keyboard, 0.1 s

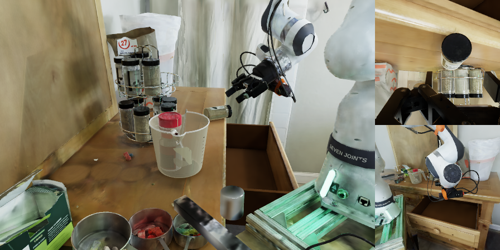R 155 277 923, -79 53 -30, 36 1 -93, 70. Camera 348, 0 38 92, 100 0 0

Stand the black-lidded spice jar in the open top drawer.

> a9 f7 s4
